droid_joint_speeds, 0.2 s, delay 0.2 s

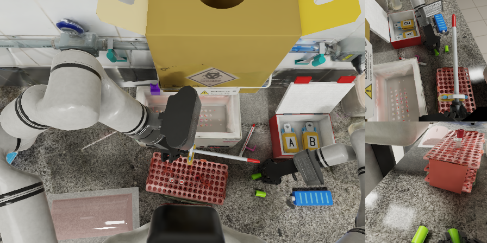R joints 17 77 -101 -54 -76 -101 57, 201 -261 19, -21 70 -68, 96 29 0, 18. L joints -87 -68 102 88 66 102 -160, 246 9 295, -8 -39 -92, -98 20 0, 8. Camera 149 5 845, 29 0 -96, 1 -100 0

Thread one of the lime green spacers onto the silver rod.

[-0.09, -0.34, 0.23, -0.51, 0.27, -0.23, 0.46, 1.00, 0.00, 0.00, 0.00, 0.00, 0.00, 0.00, 0.00, 1.00]
